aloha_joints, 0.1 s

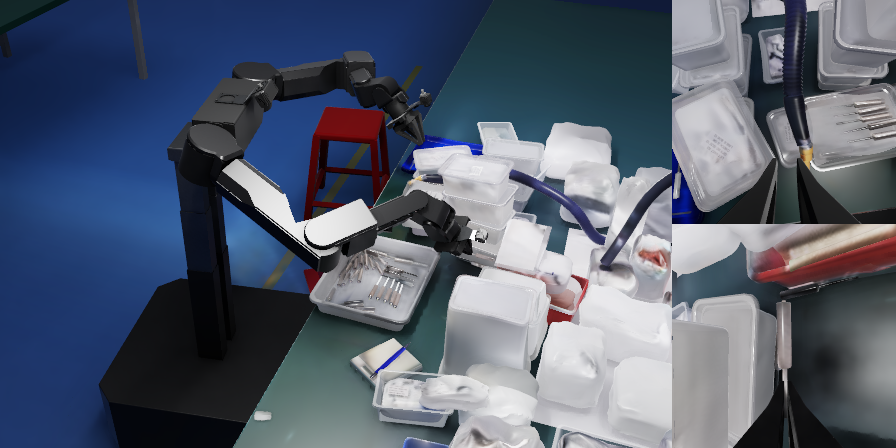R joints -70 24 66 -70 -109 -52 35, 760 -130 78, 53 32 -79, -27 -82 -51, 2. L joints 81 -45 -74 119 72 56 -69, 598 164 226, 64 -19 -75, -28 -96 0, 15. Torso joints 140. Base. Camera 732 -1752 1248, -16 81 -56, 98 19 0
[1.422, -0.782, -1.297, 2.084, 1.261, 0.972, -1.204, 0.15, -1.214, 0.426, 1.150, -1.217, -1.909, -0.906, 0.610, 0.02, 0.140, 0.000, 0.000, 0.000]

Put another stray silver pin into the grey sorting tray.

[1.422, -0.782, -1.297, 2.084, 1.261, 0.972, -1.204, 0.15, -1.214, 0.473, 1.179, -1.342, -1.909, -0.990, 0.620, 0.00, 0.140, 0.000, 0.000, 0.000]
